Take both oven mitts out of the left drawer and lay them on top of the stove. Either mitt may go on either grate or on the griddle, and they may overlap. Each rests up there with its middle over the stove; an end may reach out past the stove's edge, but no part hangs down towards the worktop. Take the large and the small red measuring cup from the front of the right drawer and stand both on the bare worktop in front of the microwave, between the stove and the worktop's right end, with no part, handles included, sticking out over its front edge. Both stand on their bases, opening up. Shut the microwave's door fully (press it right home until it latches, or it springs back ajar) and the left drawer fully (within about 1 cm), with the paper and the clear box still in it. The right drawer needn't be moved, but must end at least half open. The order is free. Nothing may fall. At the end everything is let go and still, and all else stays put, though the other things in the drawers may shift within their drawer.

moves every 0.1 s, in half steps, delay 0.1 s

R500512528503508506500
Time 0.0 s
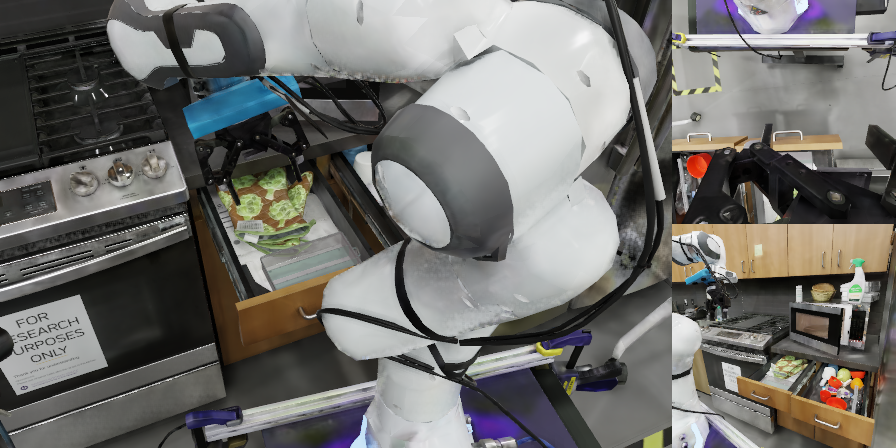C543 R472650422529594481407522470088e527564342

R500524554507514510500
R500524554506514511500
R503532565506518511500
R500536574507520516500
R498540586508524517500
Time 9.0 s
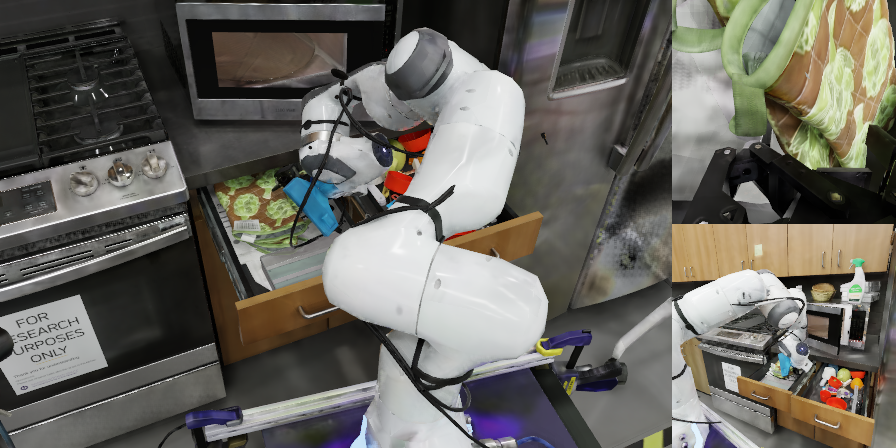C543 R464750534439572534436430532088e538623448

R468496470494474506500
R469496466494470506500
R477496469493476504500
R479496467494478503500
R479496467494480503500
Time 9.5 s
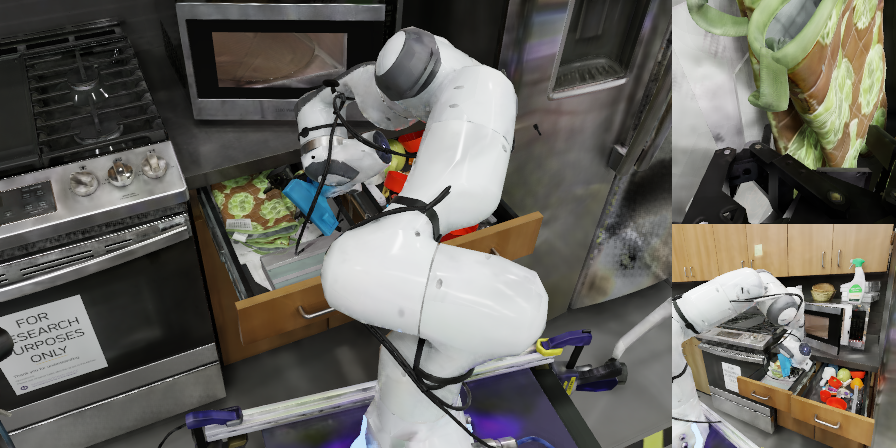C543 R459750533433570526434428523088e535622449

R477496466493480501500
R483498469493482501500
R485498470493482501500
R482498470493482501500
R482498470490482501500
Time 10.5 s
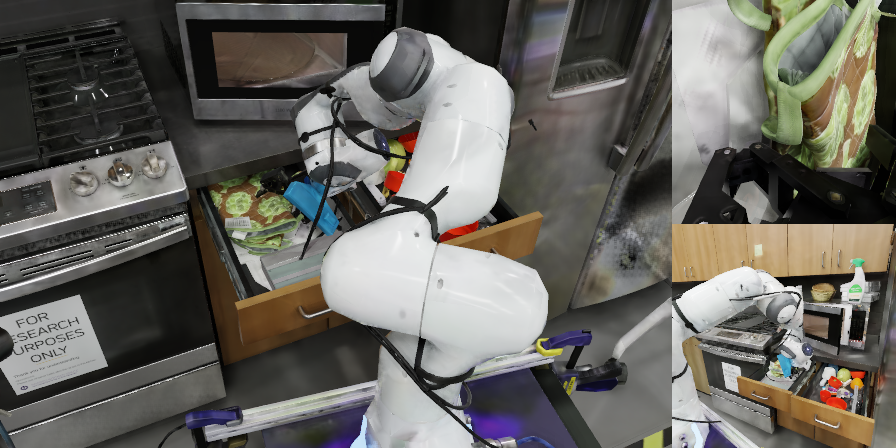C543 R455750530429568518434426513087e533621449

R489498477490492501460
R492496483492494500460
R492492489493498499460
R490502487494500497460
R492512483494500497460
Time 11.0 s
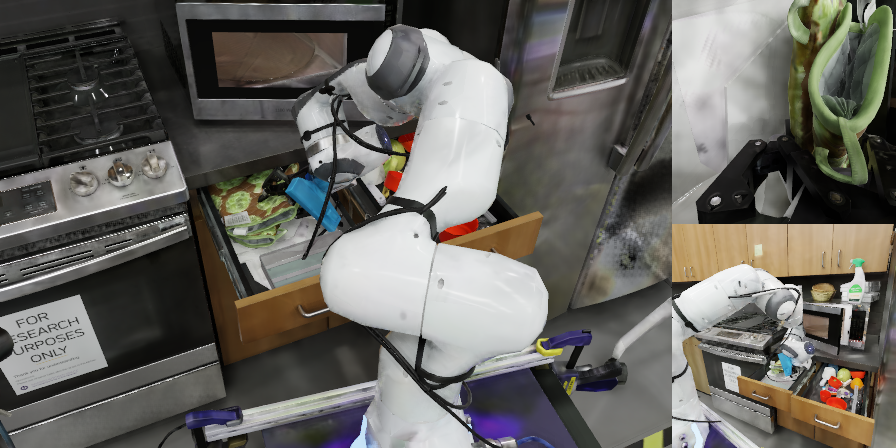C543 R455748529427567515434426512053e532620449

R493518479494500497460
R496520479493500499460
R496520479493500499460
R496520479494500497460
R496520479494500497490
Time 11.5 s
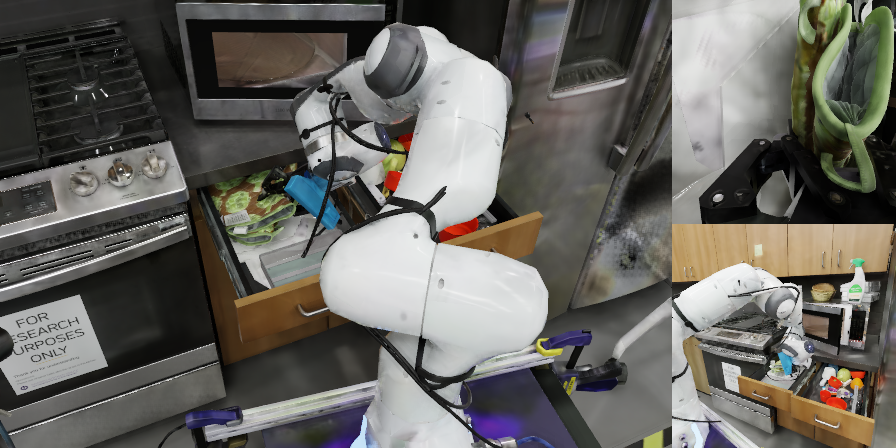C543 R454747529427567515434426512047e532619448

R496522479494500497490
R496522479494500497490
R496522479494500497490
R496522479494500497490
R496522479494500497490
R496522479494500497490
R496522479494500497490
R496522479494500497490
R496522479494500497490
R496522479494500497490
R496522479494500497490
R496522479494500497490
R496522479494500497490
R496522479494500497490
R496522479494500497490
R496522479494500497490
R507510459494500497490
R519500439494500497490
R531488418
R541478403
R550462391497500500490
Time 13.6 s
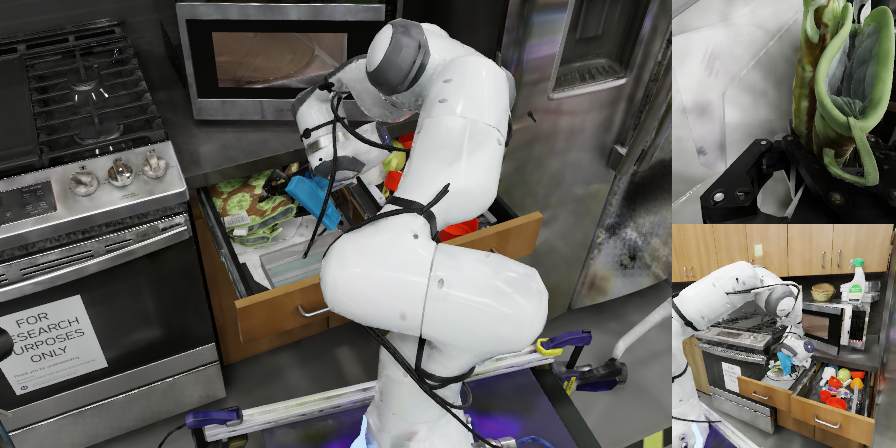C543 R455746526427567514434426513045e534616447

R558452388501498499460
R563446390503498500460
R561440394506500500460
R558436400507500501460
R554434404510500501460
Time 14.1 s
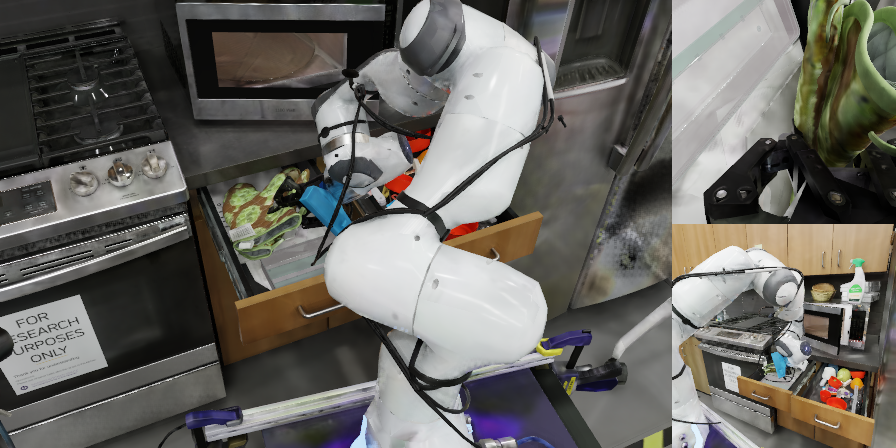C543 R461739511425565512436424513040e543607442

R547438417508498500461
R541420414508498503461
R536402408510498504490
R519370411508498506490
R510350417508498506490
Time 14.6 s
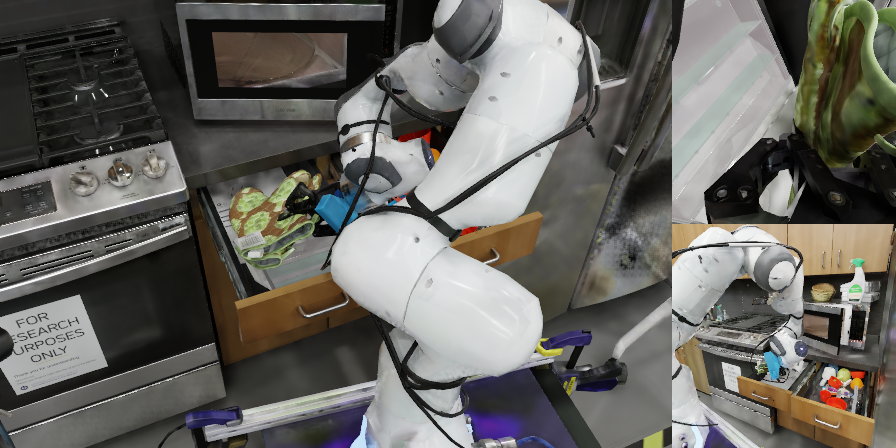C543 R468728494422561513440421512038e551594430

R496338436508498503490
R483336452508498500490e396350358
R482358465506500497490e380370368
R486382472503500494490
R499424479501502493490
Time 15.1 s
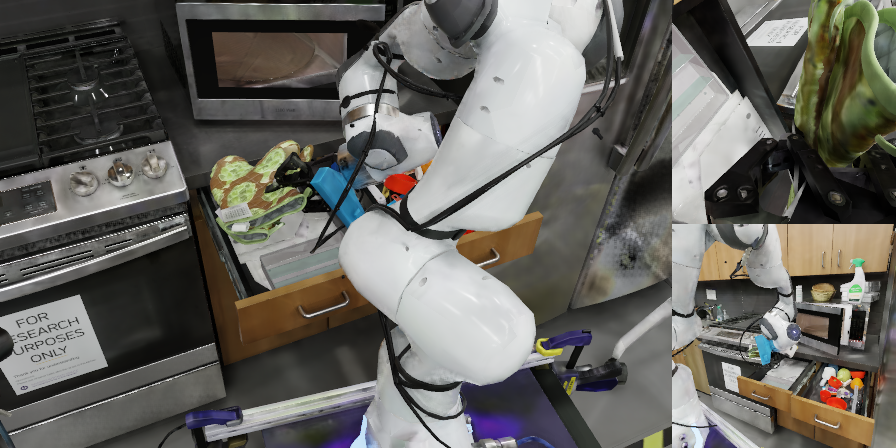C543 R464702486418555514446417508038e545574413

R509458486501502493490
R516480493503504494490
R514488497
R511488503
R510486504
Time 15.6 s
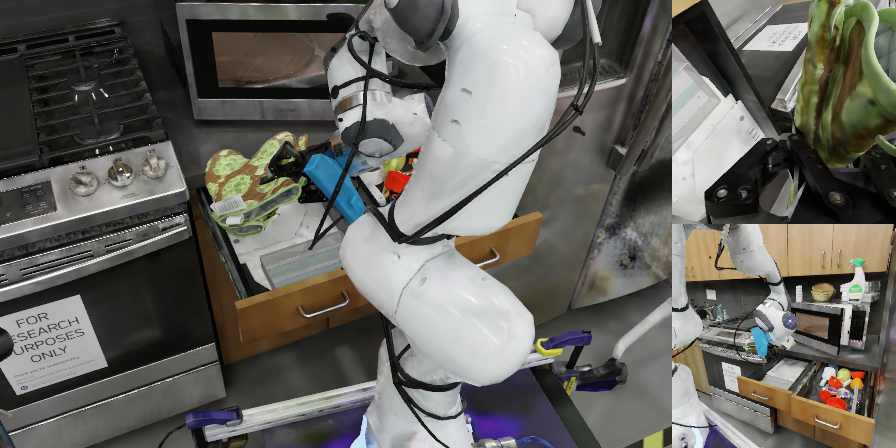C543 R463696483420558513443419509038e534567404

R507488504
R503492503
R500496500
hold
hold
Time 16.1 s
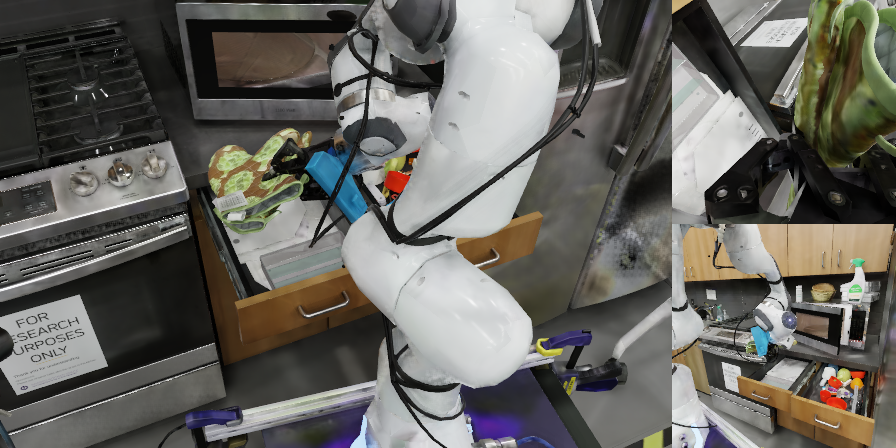C543 R464694483420558515443418509038e534566402

hold
hold
hold
hold
R476484504500500503490
R450466504500500506490
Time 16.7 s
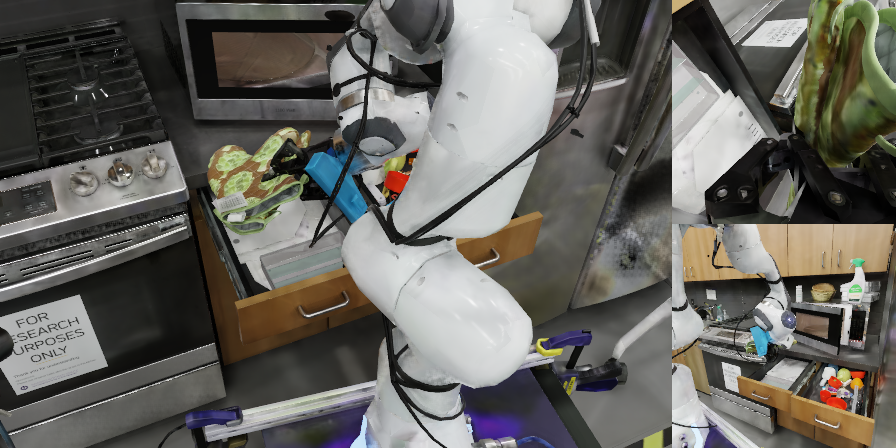C543 R464694483420558515443418508038e533566402

R415444508500500508490
R391428512500500506490
R388430515499502504490
R394440515
R404448517496504501490
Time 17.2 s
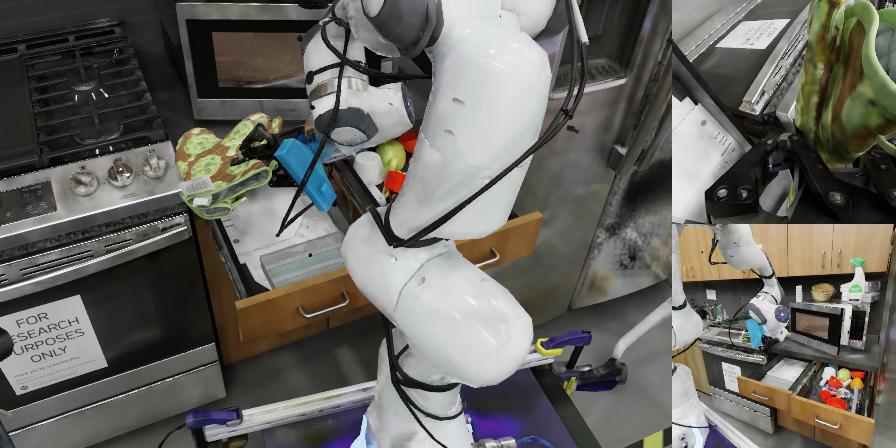C543 R448684484416552515448415506038e528564400

R435468517
R438476525497506500490
R432480528497508500490
R416476532496508501490e508520548
R429482528494506503490e511520545
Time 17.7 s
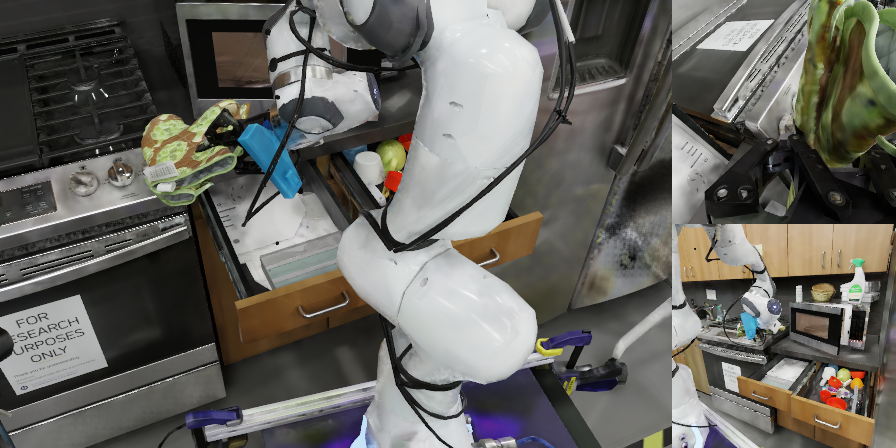C543 R435678484415551515449414505038e523564399

R425488532494506503490
R425496538494508503490
R414498544493508504490
R431504538493508504490
R429508539493508504490
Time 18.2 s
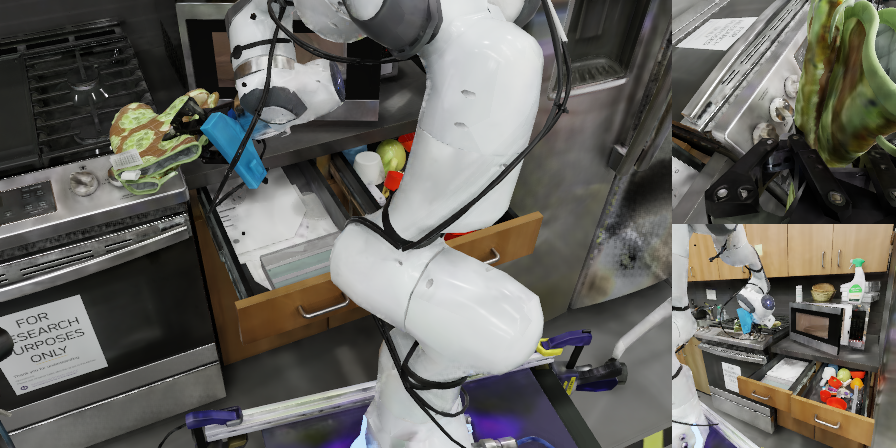C543 R419673487414549515451413505037e523567406

R425514544493508504490
R415516548494508503490
R431520541496506501490
R428524541496506501490
R425526546496506501490e470558575
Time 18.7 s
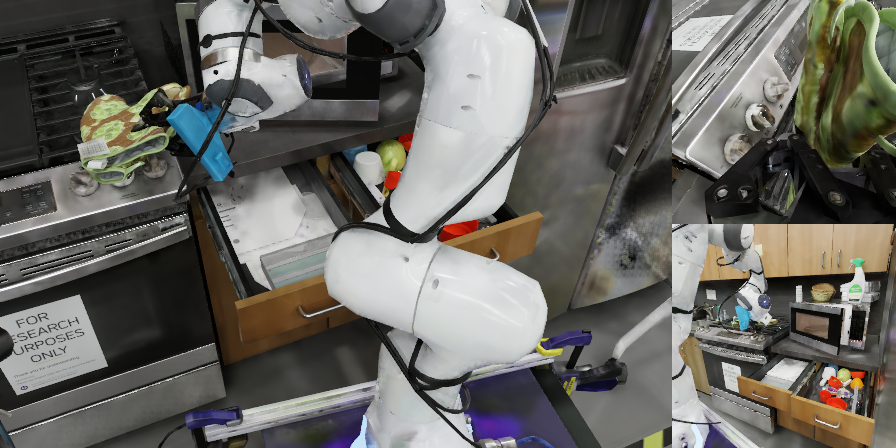C543 R405671490413547515454412507037e522572416

R415526551497508500490e457564576
R433528544496508499490
R432532548497508497490
R429536556496508499490
R422538566496508499490
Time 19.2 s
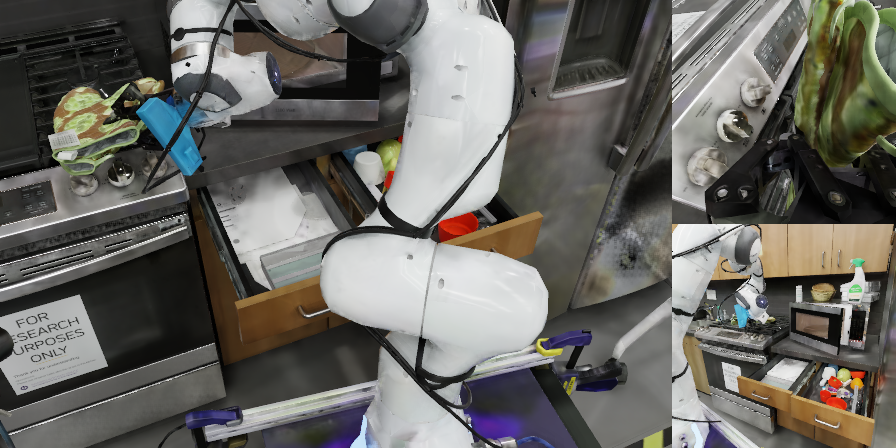C543 R391670495412544516457410507037e517579424

R438542556496506496490
R440548565496506496490
R440550573493508496490
R436550583494508497490
R447550569493510496490
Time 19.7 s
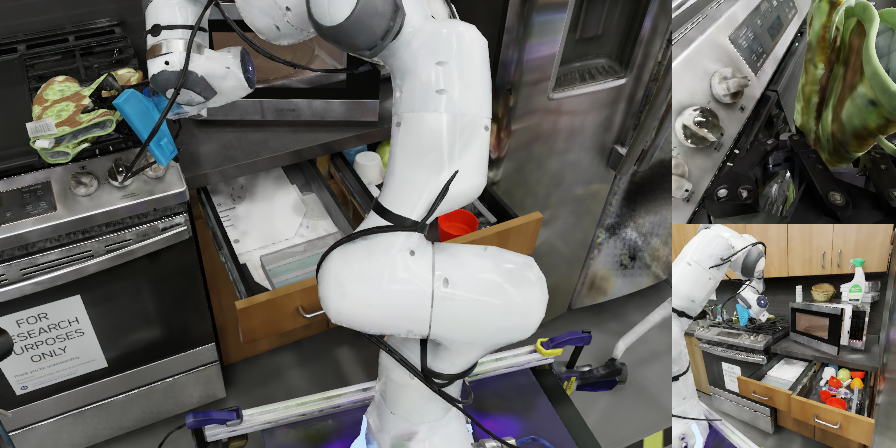C543 R380669502410541516459409506037e511586430

R449554573493510496490
R449558582494510494490
R446558593496510496490
R456558578496510496490
R453564578494510497490
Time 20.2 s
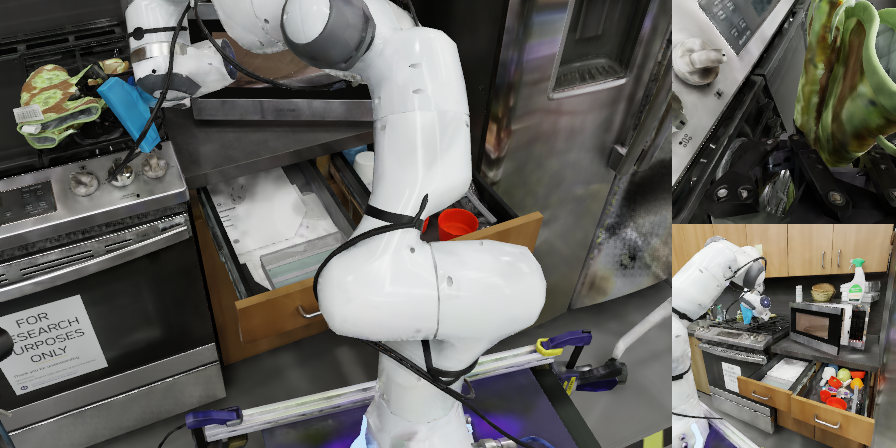C543 R370669514410540517461408506037e502596435

R456570578494508497490
R457572576494508497490
R462580566494508497490
R470584555494508497490
R476586547496506499490
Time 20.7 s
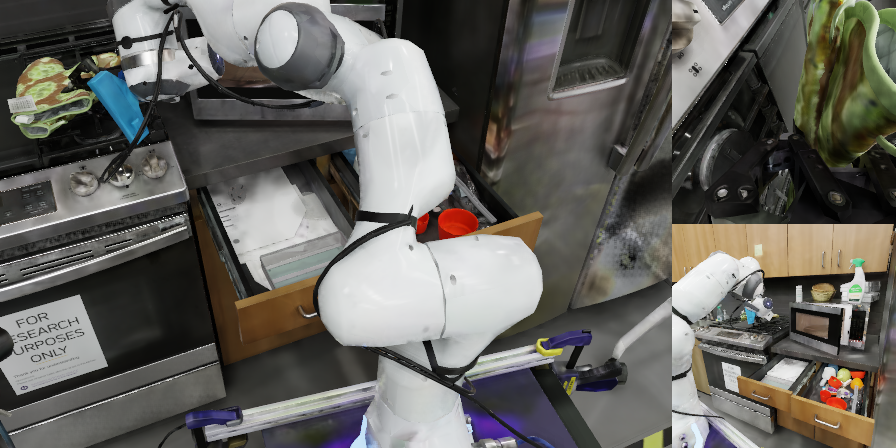C543 R363672525410539519462408507037e494605438

R483578537494506497490
R489576531494506497490
R493574527496506496490
R494574523496504496490
R494576520496504496490
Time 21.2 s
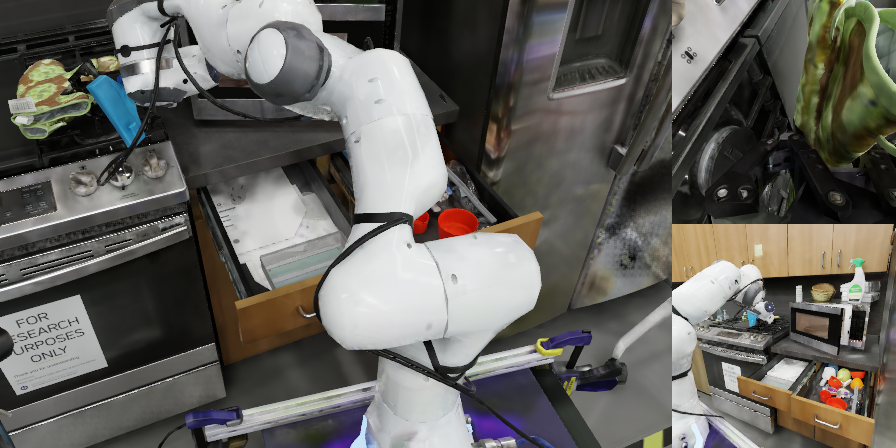C543 R360676529409537521464407508037e490611439

R496578518497504494490
R494580517496504493490
R497576514496504493490
R497570511496502493490
R499566510496502493490
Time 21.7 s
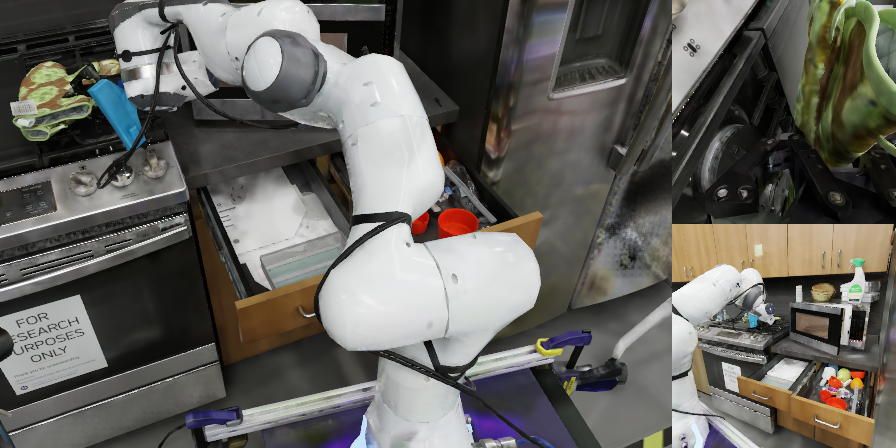C543 R360679531409536521465407508037e489615440

R500562508496502493522
R501562507496504493522
R500562506496504493522
R500556503496504493516
R499540504497504494506
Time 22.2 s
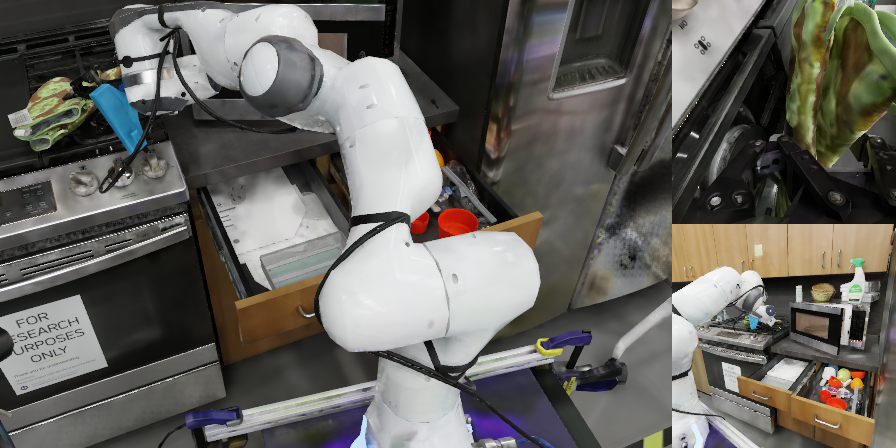C543 R360682532409537521464407508053e488617440

R500522506
R503506506
R504498504
R506496503
R504498499
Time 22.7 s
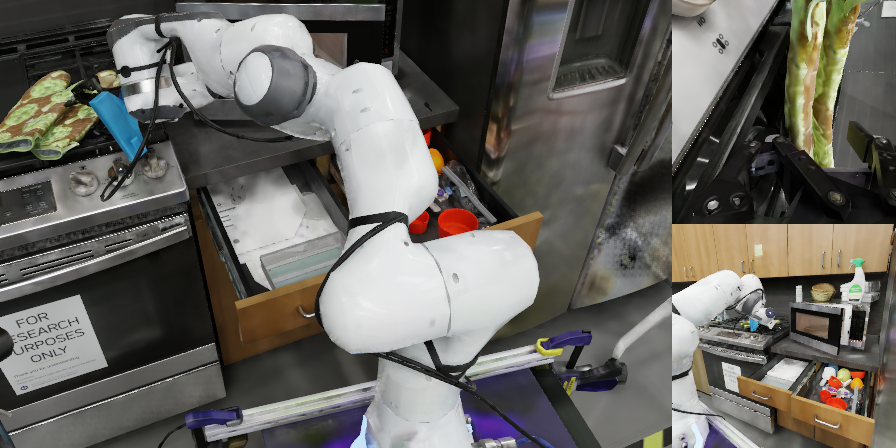C543 R359687532410539521462408510059e486620440

R503500497
R503500494
R503498494
R503498494
R501498493
R501498493
R501498493
R501498496
R501498496
R503498497
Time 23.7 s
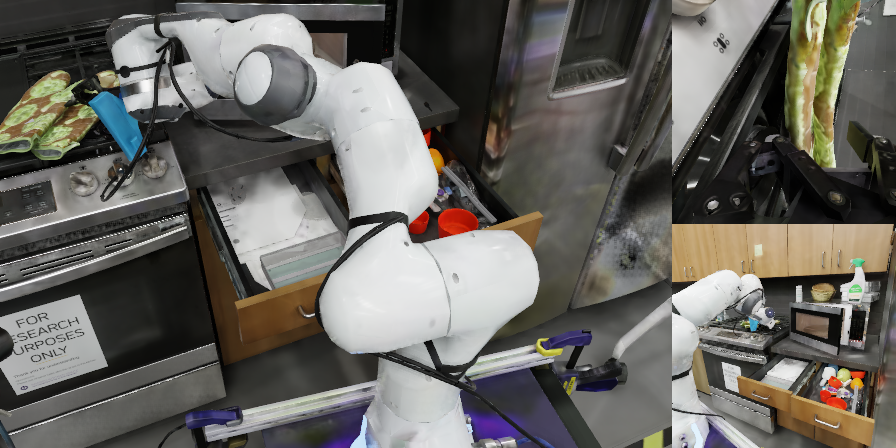C543 R359687532411540522462408510059e486620440

hold
hold
hold
hold
hold
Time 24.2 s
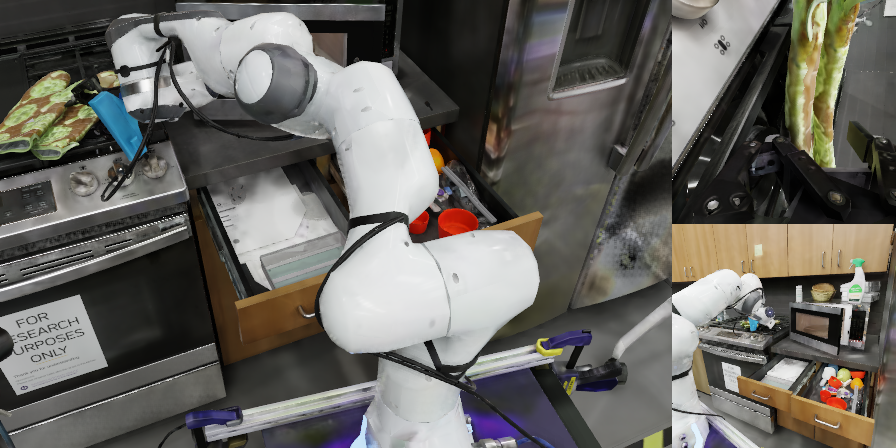C543 R359687532411540522461408510059e487619440

hold
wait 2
R523488494
R548478489
R575470485
R592464482504498499500
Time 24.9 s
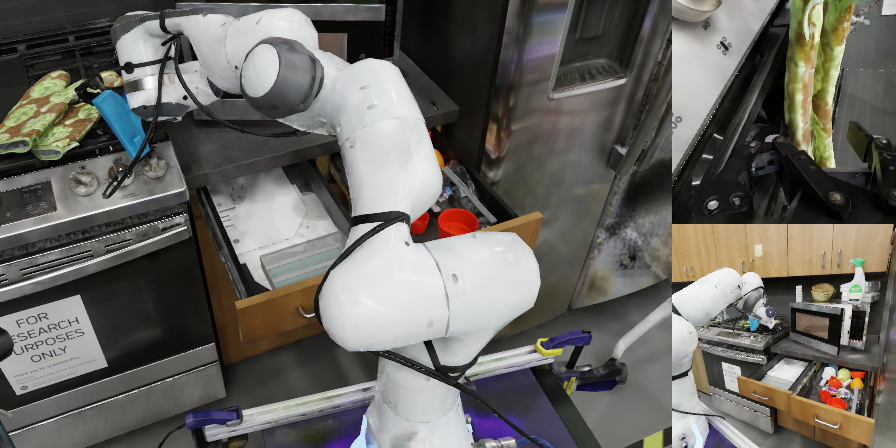C543 R362686532411539522462408511059e490617441

R579472480506498497500
R581480482511496492500
R583486485518496487500
R582490489521496484500
R589490496525498483500
